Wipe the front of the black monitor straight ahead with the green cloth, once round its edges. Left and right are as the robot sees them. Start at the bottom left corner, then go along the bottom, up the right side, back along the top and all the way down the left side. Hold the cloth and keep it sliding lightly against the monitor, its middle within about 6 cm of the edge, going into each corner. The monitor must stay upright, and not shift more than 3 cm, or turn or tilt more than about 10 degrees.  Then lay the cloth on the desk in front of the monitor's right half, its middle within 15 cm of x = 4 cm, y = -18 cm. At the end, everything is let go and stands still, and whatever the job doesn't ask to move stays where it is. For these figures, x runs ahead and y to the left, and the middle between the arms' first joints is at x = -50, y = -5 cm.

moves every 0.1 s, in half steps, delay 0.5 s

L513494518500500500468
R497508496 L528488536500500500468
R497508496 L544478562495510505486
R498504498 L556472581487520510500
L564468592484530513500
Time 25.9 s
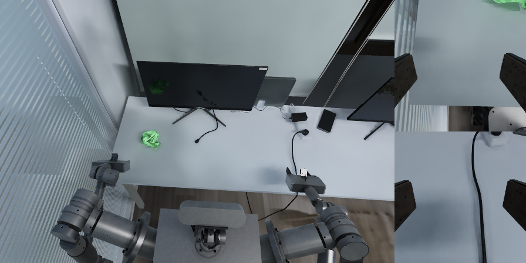C557 R628781378507561579600500491078e613757230 L402783389502584554600500497077e391773277

L564472592478538515500
L564478592476540516500
L564480592478540513500
L566492589477542511500
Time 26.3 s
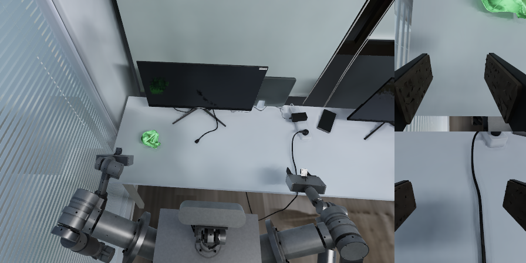C557 R628781378508561579600500491078e613757230 L408781398502586551600502493047e391775293

L566502589477544509500
L551516571477544507500
L538528551477542506500
L522530527480534503500
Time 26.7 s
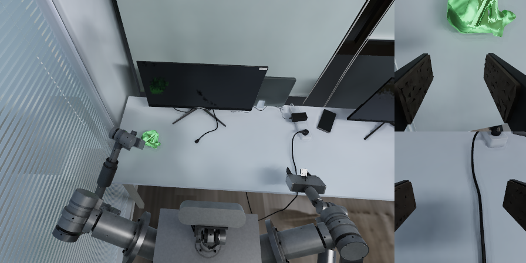C557 R628781378508561579600500491078e613757230 L421777416504594534593508465046e391770331

L512526512486526502500
L507514503492514501500
L506502499
L504498499
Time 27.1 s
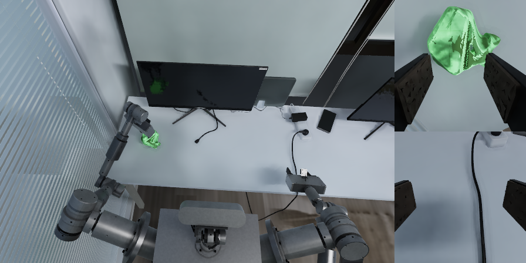C557 R628781378507561579600500491078e613757230 L432781432506599515577505436046e395759353

hold
hold
L504500499
hold
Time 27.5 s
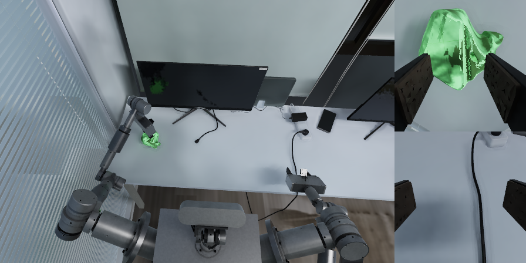C557 R628781378507561579600500491078e613757230 L433786434507600505567499425046e395755359

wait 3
L508516501500484500500
L516532502500468500500
L514542502500482500500
L504548501
L500534500
L500518500
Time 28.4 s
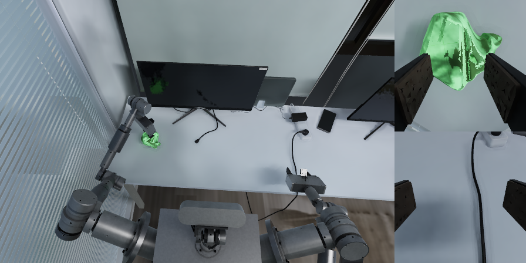C557 R628781378507561579600500491078e613757230 L434786435507600506568499427046e396755359

L500508500500500500480
L500504500500500500480
L502502498500500500491
L500502498500500500491
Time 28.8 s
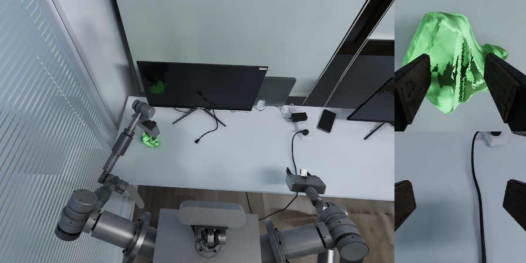C557 R628781378507561579600500491078e613757230 L436793436507600507576500435046e398758356

L500502498500500500491
L500492498
L500482498
L500482498
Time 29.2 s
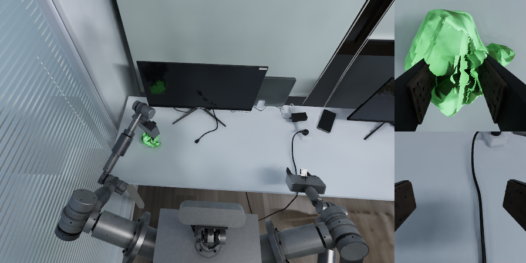C557 R628781378507561579600500491078e613757230 L435794436506600508576500435036e398758356

L500486500
L500504500
L500520502
L502516502500500500514
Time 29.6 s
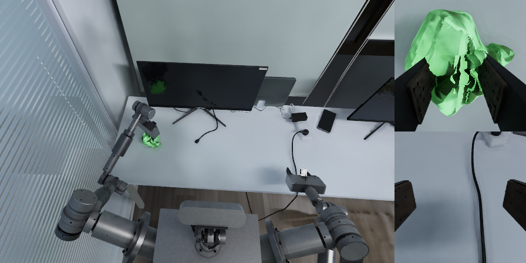C557 R628781378507561579600500491078e613757230 L436794435506600507575500434036e398758355

L500506500500500500511
L500482498
L499462494
L499472496
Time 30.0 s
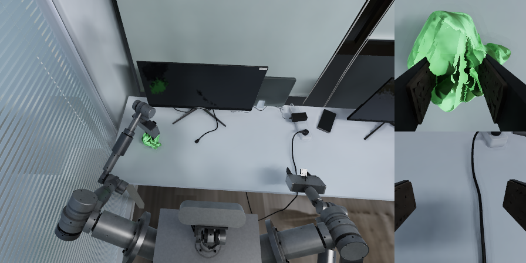C557 R628781378507561579600500491078e613757230 L436793435506600507575500434036e398758356

L500492500
hold
hold
hold
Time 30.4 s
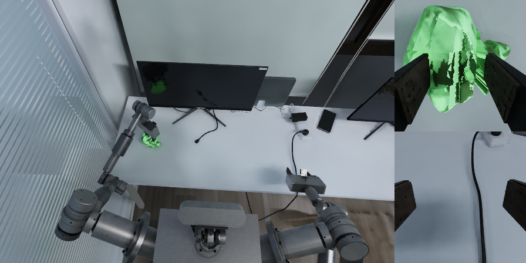C557 R628781378507561579600500491078e613757230 L436792435506600507575500434046e398758356

hold
hold
hold
hold
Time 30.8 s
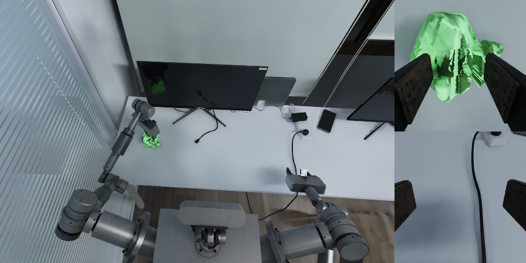C557 R628781378507561579600500491078e613757230 L436790435506600507575500434046e399757357

L498498502500504500500
L495498505500508500500
L497522507
L501548506
L500538502
L500520498
L500508500498500500480
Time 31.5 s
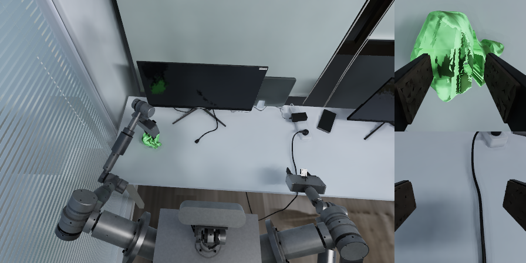C557 R628781378507561579600500491078e613757230 L436790435506600507574500433046e398757357

L500504500498500500480
L502502498500500500490
L502500498500500500490
L500500500500500500490
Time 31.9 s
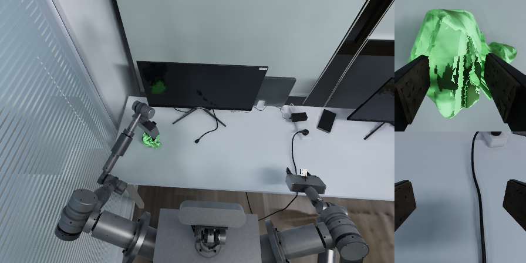C557 R628781378507561579600500491078e613757230 L435795436506599508574501432046e398758356

L500490498
L500480498
L498480498
L498484500
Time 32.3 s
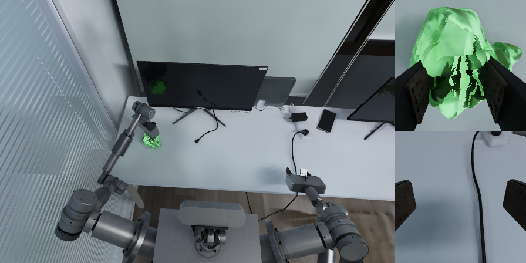C557 R628781378507561579600500491078e613757230 L435796437506600508574501432037e398758356

L500504502
L502520502
L502514500500500500514
L500506500500500500510
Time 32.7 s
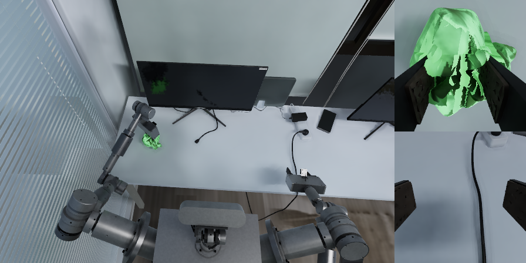C557 R628781378507561579600500491078e613757230 L436794435506600506573500432037e398758356

L498478498
L497452496
L500466498
L500490502
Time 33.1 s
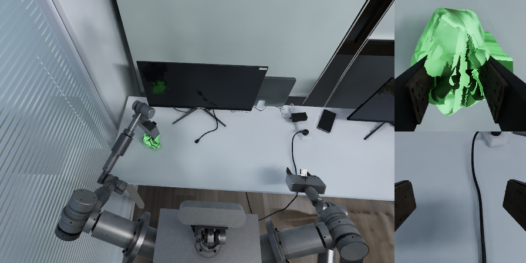C557 R628781378507561579600500491078e613757230 L436795436507600507573500432040e398758356

hold
hold
hold
hold
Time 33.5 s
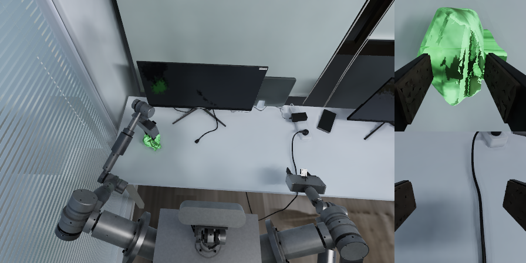C557 R628781378507561579600500491078e613757230 L436790435506600507573500432046e398757357

hold
hold
hold
L509500495500498500500
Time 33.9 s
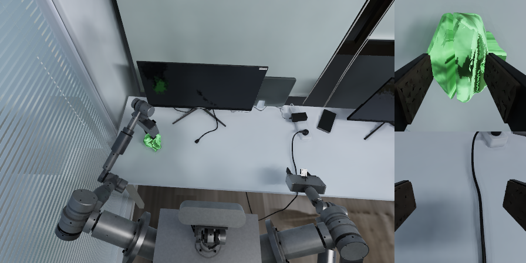C557 R628781378507561579600500491078e613757230 L436790435506600507573500432046e398757357

L519500491
L523498491500496500500
L521500491
L514506496
L506512499
L502518500
L502524500
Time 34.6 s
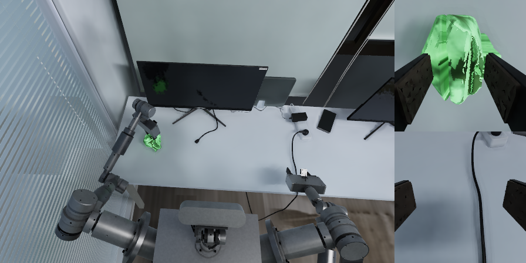C557 R628781378507561579600500491078e613757230 L438790434507600507574500433046e399757357

L502524500
L504522499
L506520497
L504520497
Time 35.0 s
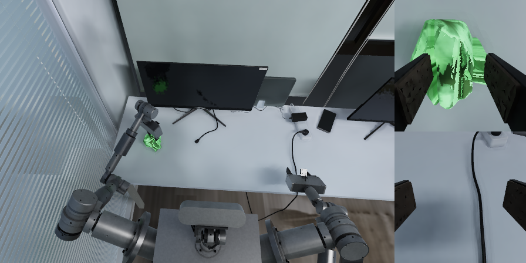C557 R628781378507561579600500491078e613757230 L440791433507600507575500434046e401758356

L500514500500498500473
L496508503500500500473
L496504503500500500466
L496502503500500500466
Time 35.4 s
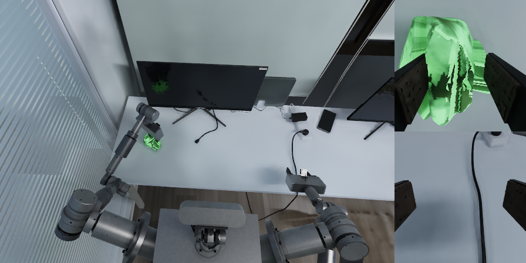C557 R628781378507561579600500491078e613757230 L441795433506600507575500434046e401759355

L496502503498500500466
hold
hold
hold
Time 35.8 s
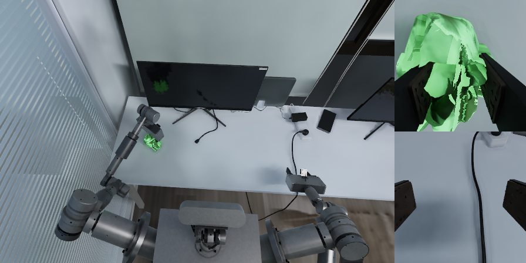C557 R628781378507561579600500491078e613757230 L441798434506599508575500434034e401760354

hold
hold
hold
hold
